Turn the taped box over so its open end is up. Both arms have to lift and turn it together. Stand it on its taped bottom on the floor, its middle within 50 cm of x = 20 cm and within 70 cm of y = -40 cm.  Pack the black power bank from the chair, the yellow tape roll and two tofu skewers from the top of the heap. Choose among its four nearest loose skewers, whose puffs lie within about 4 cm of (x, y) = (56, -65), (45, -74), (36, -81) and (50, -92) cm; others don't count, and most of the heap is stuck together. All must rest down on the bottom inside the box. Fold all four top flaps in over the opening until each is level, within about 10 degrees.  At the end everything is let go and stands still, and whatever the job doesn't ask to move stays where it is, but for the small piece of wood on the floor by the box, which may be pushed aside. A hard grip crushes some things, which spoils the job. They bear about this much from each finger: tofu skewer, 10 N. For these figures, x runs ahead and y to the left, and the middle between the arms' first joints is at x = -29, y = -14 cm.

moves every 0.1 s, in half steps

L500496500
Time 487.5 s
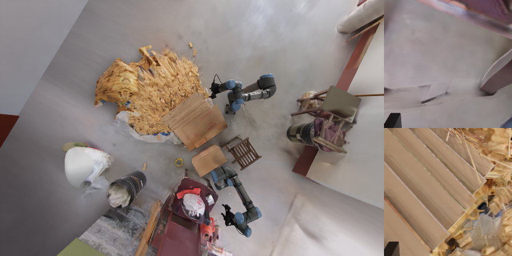C588 R549818362450587504510501599088 L580822050451587507510498599088

L501484503506498501500
L503464506513494501500
L504444509521490500500
L505428512525488500500
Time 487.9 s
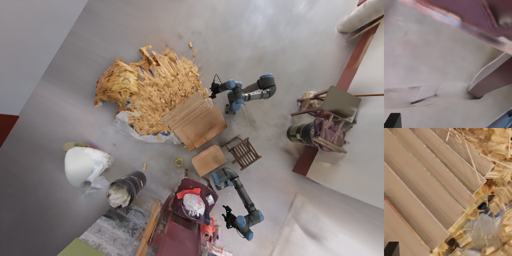C588 R549818362450587504510501599088 L581815051450586512506489599088

L505414515531488502500
L509402517537486500500
L511392518542484499500
L511386520545484498500
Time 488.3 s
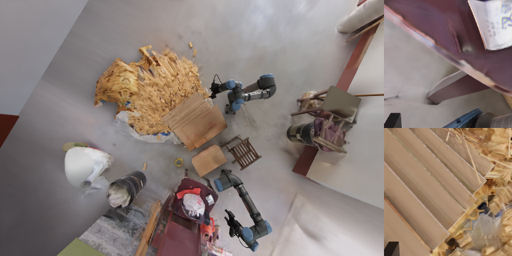C588 R549818362450587504510501599088 L582796054448581527497466594088

L511382520548484497500
L511380520550484496500
L513380521551484495500
L513382521552484493500
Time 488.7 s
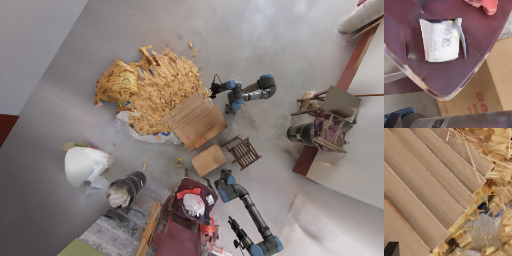C588 R549818362450587504510501599088 L584774058446571546487439578088

L514388520552486490500
L515394518553488489500
L515402518552492490500
L515410518550492489500
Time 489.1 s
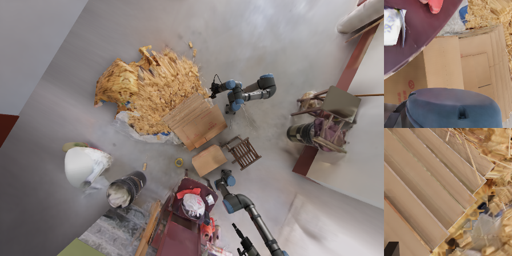C588 R549818362450587504510501599088 L587755062446556564477418553088

L513420517545494489500
L514430515544496488500
L514442512541498489500
L513452510535498490500
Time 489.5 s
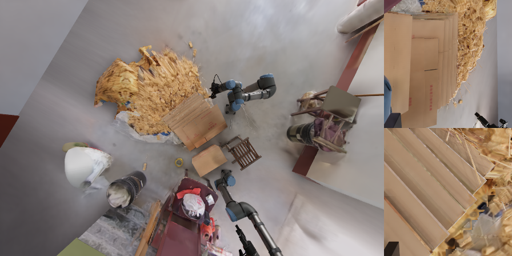C588 R549818362450587504510501599088 L589743065448540575470409528088

L510460510528498491500
L508468507523500492500
L507478504517500494500
L504488500511500497500
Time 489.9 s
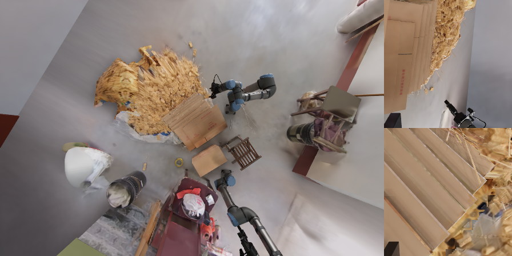C588 R549818362450587504510501599088 L590737066449532580466407515088

L502496501
hold
hold
hold
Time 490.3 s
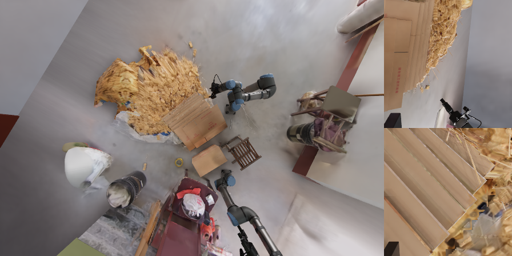C588 R549818362450587504510501599088 L590737067449531580465407514088

hold
L496508507493502496500
L486528529474506485500
L474556554446508469500
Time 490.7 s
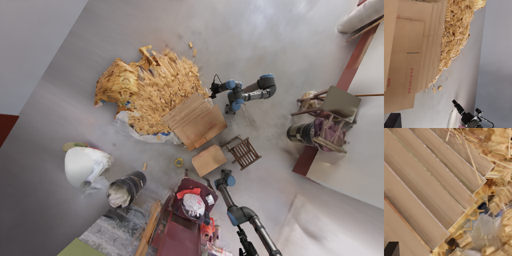C588 R549818362450587504510501599088 L589740069453542578461411524088

L469572570423510458500
L470574568406510455500
L477560556399508459500
L482540543404506466500
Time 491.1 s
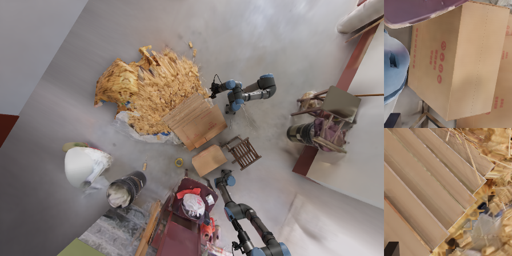C588 R549818362450587504510501599088 L584752081474588541444452567088

L488518533422502476500
L493504521448502486500
L499500511475500495500
L501500503494502499500
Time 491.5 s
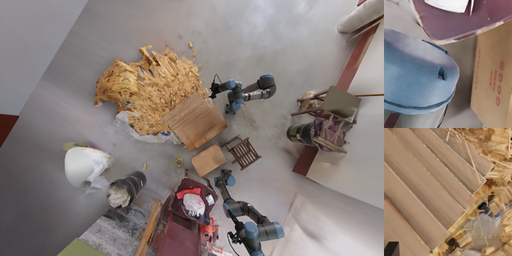C588 R549818362450587504510501599088 L583754084482598512442479578088

hold
hold
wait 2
R499500497
R495498488499492497500
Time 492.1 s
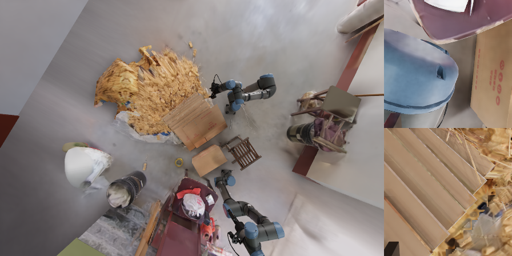C588 R549818362450587504510501600088 L583754084482598513442479579088

R487496474501484494500
R479494460500474491500
R474492448501468489500
R470490435500460488500
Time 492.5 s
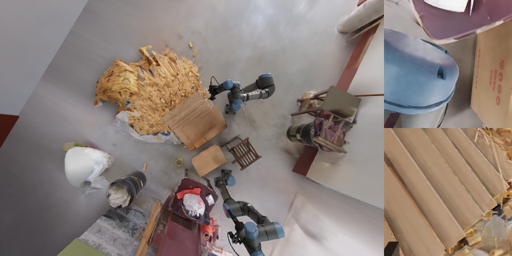C588 R545817354455589497493500600088 L583754084482598513442479579088

R466488423499454486500
R461488411497448485500
R459486403496442486500
R458486393495438488500
